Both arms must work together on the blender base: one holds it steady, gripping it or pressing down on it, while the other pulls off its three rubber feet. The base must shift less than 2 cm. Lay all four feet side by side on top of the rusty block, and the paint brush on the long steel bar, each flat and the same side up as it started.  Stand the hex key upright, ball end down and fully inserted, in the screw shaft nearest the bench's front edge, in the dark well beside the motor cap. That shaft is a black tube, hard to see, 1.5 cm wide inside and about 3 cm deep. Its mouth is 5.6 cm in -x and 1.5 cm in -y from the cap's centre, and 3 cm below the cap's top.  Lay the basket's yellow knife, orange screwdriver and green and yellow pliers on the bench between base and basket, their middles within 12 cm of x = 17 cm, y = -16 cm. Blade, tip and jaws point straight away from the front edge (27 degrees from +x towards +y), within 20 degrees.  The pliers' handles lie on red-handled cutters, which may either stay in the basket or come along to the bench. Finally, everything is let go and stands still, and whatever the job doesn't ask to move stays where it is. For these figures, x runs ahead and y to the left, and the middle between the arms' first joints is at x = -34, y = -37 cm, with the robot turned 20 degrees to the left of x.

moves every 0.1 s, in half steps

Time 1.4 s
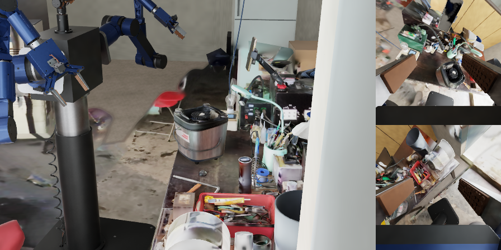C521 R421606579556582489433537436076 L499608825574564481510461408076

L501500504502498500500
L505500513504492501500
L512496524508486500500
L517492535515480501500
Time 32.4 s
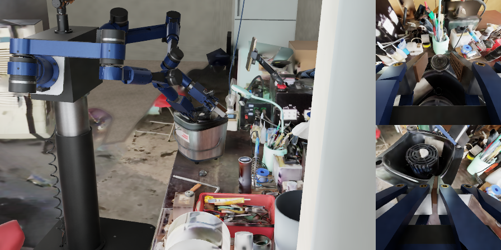C521 R510679734544570556578500438000 L543679751578560482477500403041

L500500500500500500479
L500500500500500500479
L500500500500500500487
L500500500500500500489
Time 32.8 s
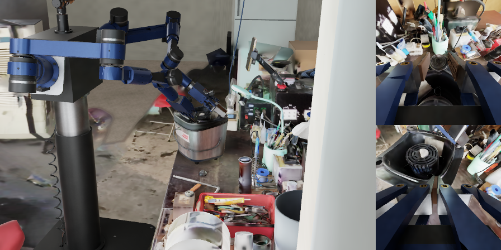C521 R510679734544570556578500438000 L543679750577560481476500403032

L500500500500500500489
L500500500500500500489
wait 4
L500490500
L500468500
L500464500
L500482500
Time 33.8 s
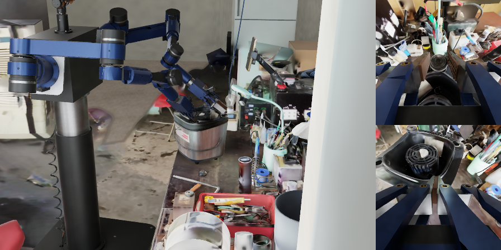C521 R510679734545570556578500438000 L543674750577561481477500403032

L502496500
hold
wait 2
R513484487501500496500
R552440453499506488500
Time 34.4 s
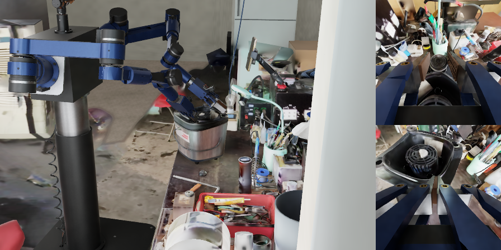C521 R512677731546569556578499437000 L543674750577561481477500403032

R596380411499512480500
R620328381501514471500
R618296363502516467500
R598284360504518466500
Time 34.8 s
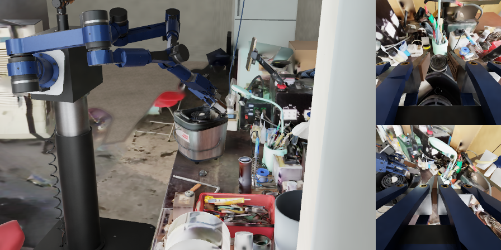C521 R535640705566556550568483429000 L543674750577561481477500403032

R572294370505516470500
R543334397505512476500
R520398438503508485500
R507462476501502494500
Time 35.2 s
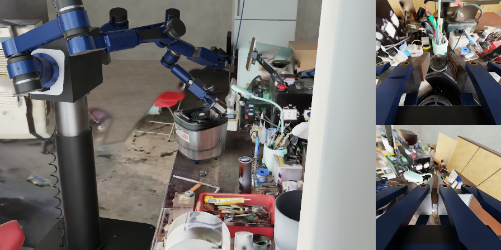C521 R544610687577544546560476424000 L543674750577561481477500403032

R501492496
hold
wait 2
L486494485502500501490
L451484450513506503490
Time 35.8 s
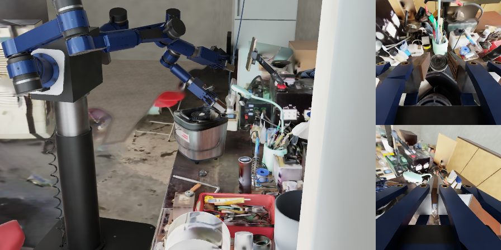C521 R544610687577544546560475424000 L540673748577562483476503403032

L411472418528514506490
L384464417539518507490
L384464435540518503490
L421472463527514500490
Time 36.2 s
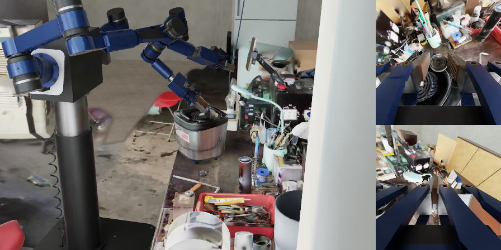C521 R544610687577544546560475424000 L518667735573568493465527410032

L467488483510506500490
L495498497
hold
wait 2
L501504494499502502490
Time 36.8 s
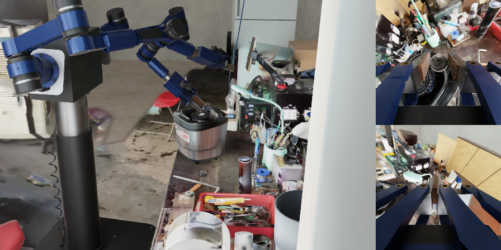C521 R544610687577544546560475424000 L516666733573568493464530412032

L502512473497504503490
L506522449497506503490
L507536424496510507490
L508544404494514508490
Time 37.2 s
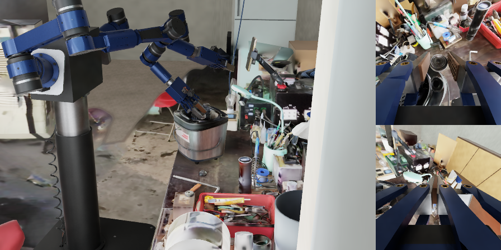C521 R544610687577544546560475424000 L518671720570570486457525413032

L508550387492516508490
L505556373490518509490
L503560364490520509490
L495562359487522507490
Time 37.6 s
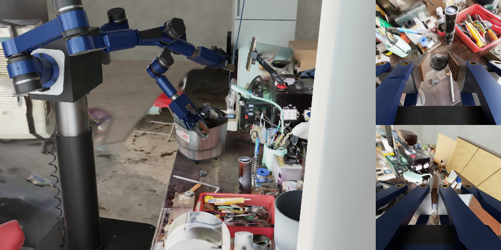C521 R544610687577544546560475424000 L519683691562572470443515419032

L491562358487522505490
L487562359487522505490
L480560365486524503490
L474556375488524501490
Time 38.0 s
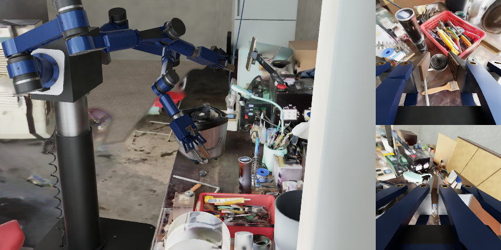C521 R544610687577544546560475424000 L517696660553570452429505430032

L471550386487522499490
L467544397487522499490
L464540408487520499490
L463534422489518496490
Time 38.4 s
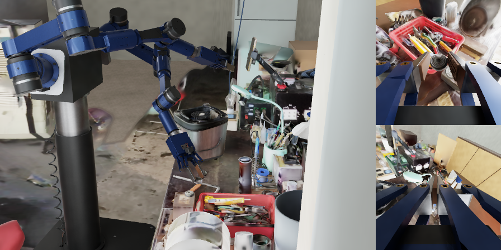C521 R544610687577544546560475424000 L510704638545563437418500442032

L462528437491516496490
L465522449493512497490
L470516462493510497490
L477510473495508497490
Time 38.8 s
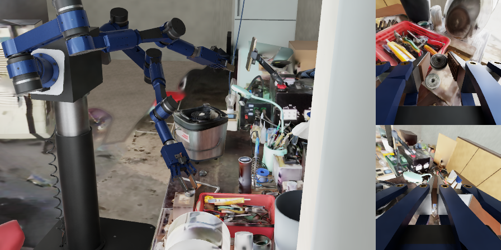C521 R544610687577544546560475424000 L504708628540558429413500450032

L487508487
L495504495
hold
hold
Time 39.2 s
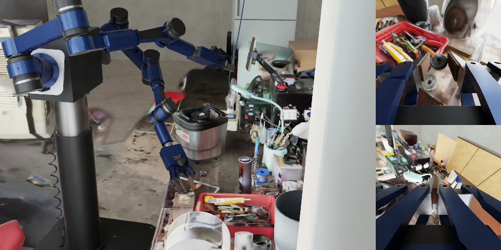C521 R544610687577544546560475424000 L503709627540558429413500451032

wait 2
L498514500
L498538500
L499544502
L497522503
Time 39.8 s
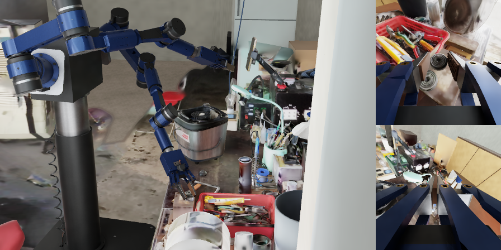C521 R544610687577544546560475424000 L503715627540558429413500451032

L498504500
hold
hold
hold
hold
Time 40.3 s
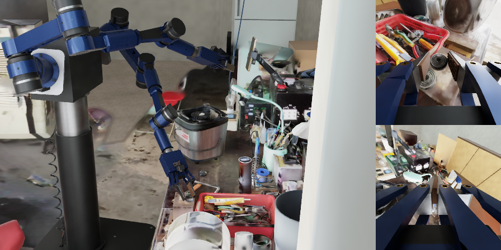C521 R544610687577544546560475424000 L502715627540558429413500451032

L500500500498502500514
L500500500498502500511
L502500500500500500508
hold
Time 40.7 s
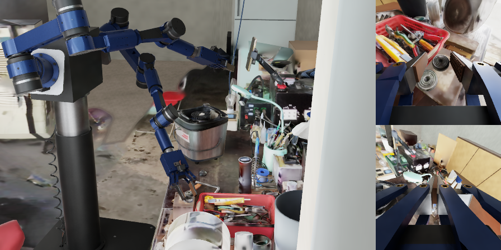C521 R544610687577544546560475424000 L503715627540557428412500452042

hold
hold
hold
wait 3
L503492495
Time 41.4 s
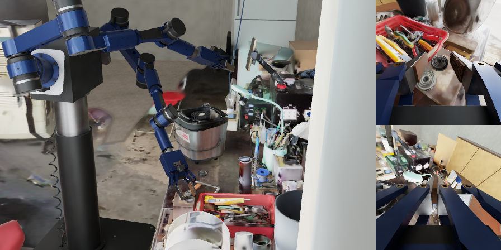C521 R544610687577544546560475424000 L503715627539557428412500452042

L507474488499502496500
L509470486497502495500
L506484492
hold
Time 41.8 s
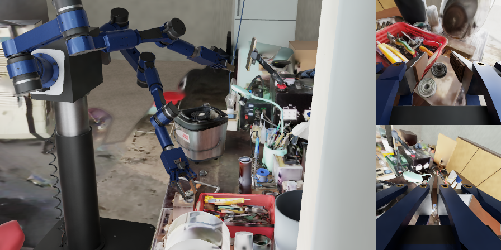C521 R544610687577544546560475424000 L503711625539556427412501453042

hold
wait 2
L500498502500498500500
L505492505501492504500
L511482512502488510500
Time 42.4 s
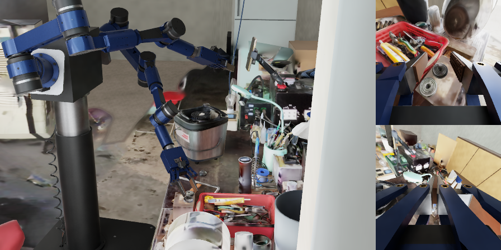C521 R544610687577544546560475424000 L504710625541557429413499450042

L515472521501482514500
L520464532502474518500
L518456543503470520500
L515448556504468518500
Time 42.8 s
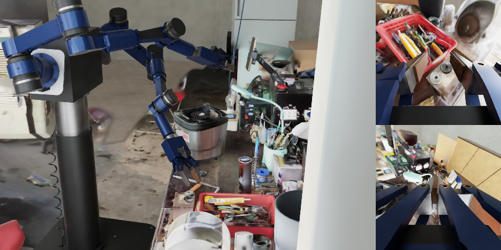C521 R544610687577544546560475424000 L507702634545565439427489433042

L511444573506466517500
L506438587506464517500
L502434602507462513500
L498430613506460509500
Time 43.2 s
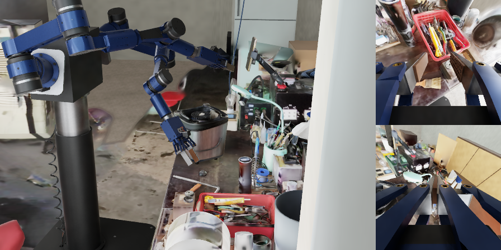C521 R544610687577544546560475424000 L507690655552575458451485414042

L495428625508462506500
L492430629509464502500
L496430630508464498500
L493434625507468496500
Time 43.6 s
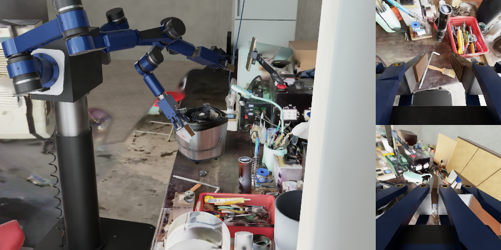C521 R544610687577544546560475424000 L504676684559578479477491403042

L496440612504474493500
L497448593504478491500
L500460570503482493500
L501476539499490496500
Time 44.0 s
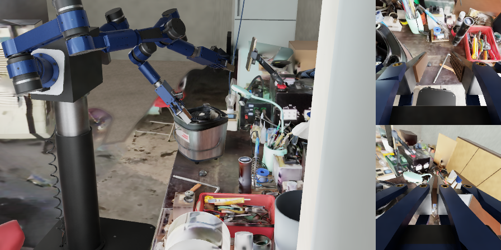C521 R544610687577544546560475424000 L503668701563577490491495401042

L503488514
L505494503
L504496501
L504496501
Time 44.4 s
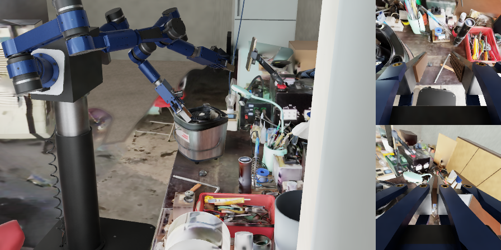C521 R544610687577544546560475424000 L503667703564577491492495400042

L504496499
hold
hold
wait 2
L520504532500488500500
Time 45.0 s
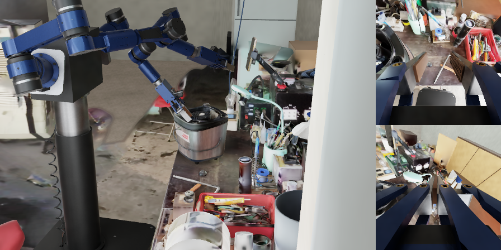C521 R544610687577544546560475424000 L504667704564576492494494400042

L566514622502458500500
L601526725506424499500
L596530794509404496500
L564524812512404491500
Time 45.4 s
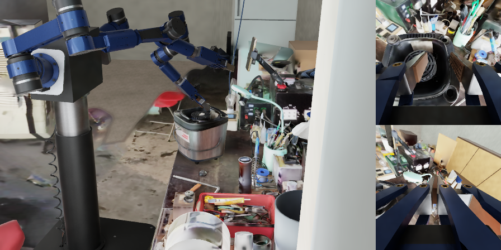C521 R544610687577544546560475424000 L523671755559573534552498414042

L526512773516420488500
L503502676512452491500
L499502566505482497500
L500502510
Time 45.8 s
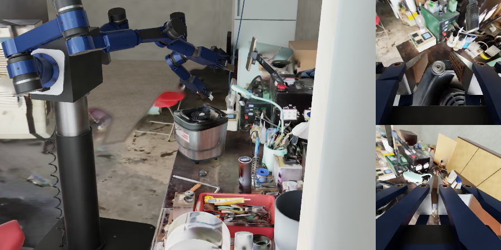C521 R544610687577544546560475424000 L525672786549567556575499434042

hold
hold
hold
R497520513499500502500
R486570546498496511500
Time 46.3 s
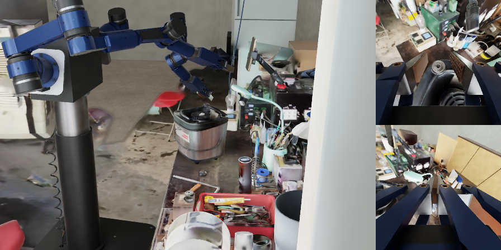C521 R544611688577544546560476424000 L525672786549567556575499434042

R464632589497488521500
R438678621497484530500
R411698638496484534500
R389696639496484534500
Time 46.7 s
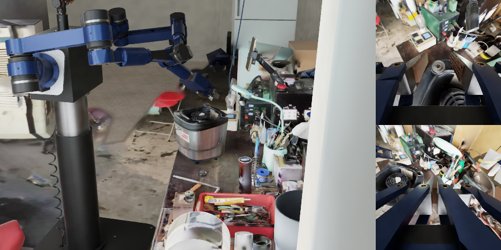C521 R528651715559562552572489432000 L525672786549567556575499434042

R379674630499484529500
R391634602500486525500
R428580560500492516500
R473528523
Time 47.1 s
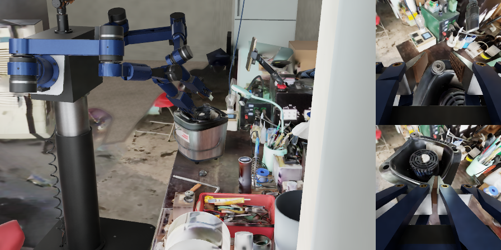C521 R509675734544570556579501438000 L525672786549567556575499434042

R493504506
hold
hold
hold
R502512500
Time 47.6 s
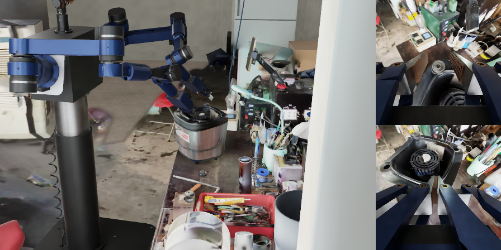C521 R509675734544570556578501438000 L525672786549567556575499434042

R502530500
R500532500
R496516501
R498504500
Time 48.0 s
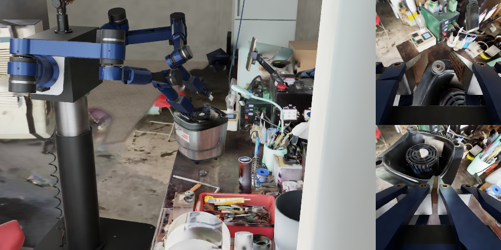C521 R510679733544570556578500438000 L525672786549567556575499434042

hold
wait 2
L500514502
L500544502
L499550502
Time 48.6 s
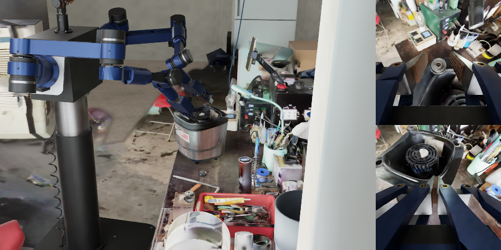C521 R510679733544570556578500438000 L525677786549567556576499434042

L496524501
L498504500
hold
hold
hold
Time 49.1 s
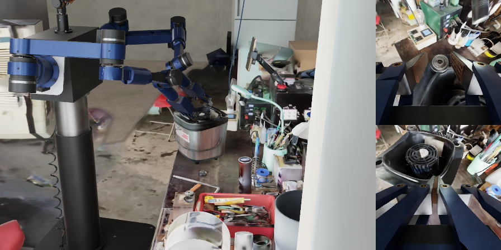C521 R510679733544570556578500438000 L524679787549567556576500434042

L500500500500500500478
L500500500500502500478
L500500500500502500487
L500500500500500502488
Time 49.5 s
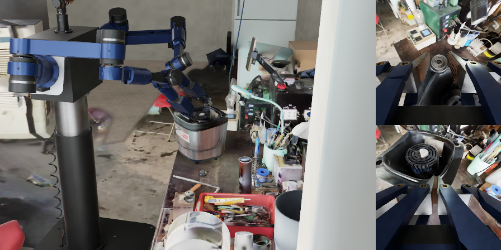C521 R510679733544570556578500438000 L525679786549567556575500434033

L500500500500500500488
L500500500500500500488
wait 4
L500490500
L500468500
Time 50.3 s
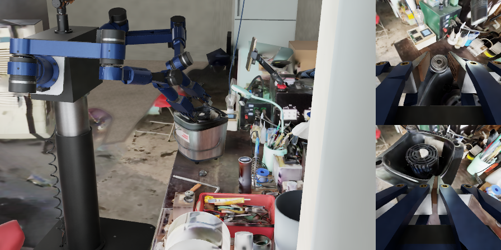C521 R510679733544570556578500438000 L525678786549567556575500434033

L500464498
L500482498
L502496500
hold
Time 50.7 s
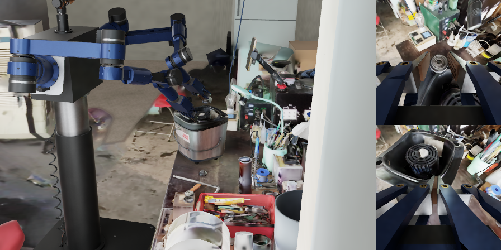C521 R510679734544570556578500438000 L525674786549567556575500434033

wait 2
R515484486499500496500
R554440452499504488500
R596382411501512479500
R618328382501516471500
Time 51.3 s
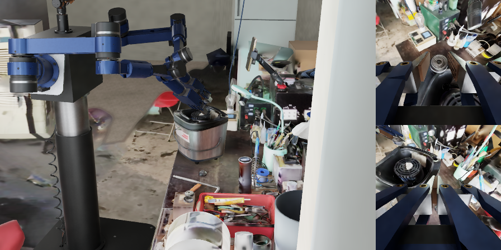C521 R523662720555564554574492434000 L525674786549567556575500434033

R616294364502516467500
R598284360504516466500
R572298370505516470500
R543334397505514476500
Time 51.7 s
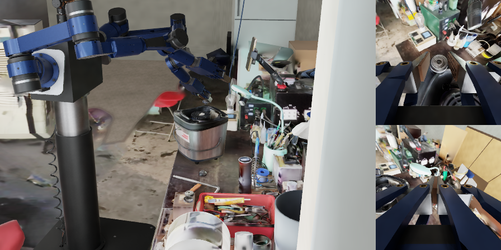C521 R542619692574548548563478425000 L525674786549567556575500434033

R520398438503508485500
R507462476501502494500
R501492494
hold
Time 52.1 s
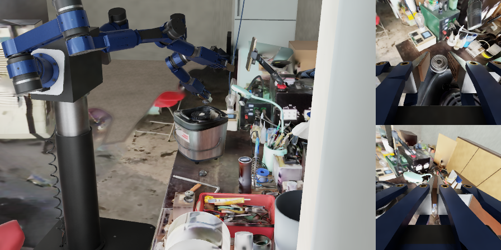C521 R544610687577544546560476424000 L525674786549567556575500434033

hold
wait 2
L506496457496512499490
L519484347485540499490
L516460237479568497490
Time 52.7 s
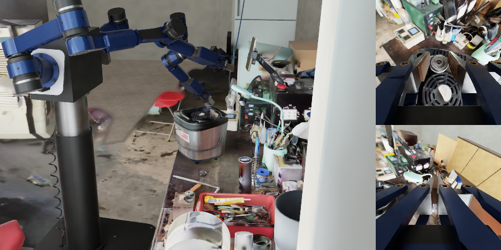C521 R543610687577544546560476424000 L527671763559570539559495420033

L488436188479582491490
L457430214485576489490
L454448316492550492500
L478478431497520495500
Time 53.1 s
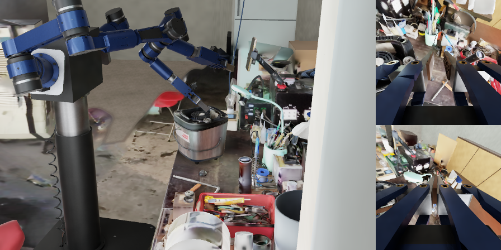C521 R543610687577544546560476424000 L520660714573568501517484403018

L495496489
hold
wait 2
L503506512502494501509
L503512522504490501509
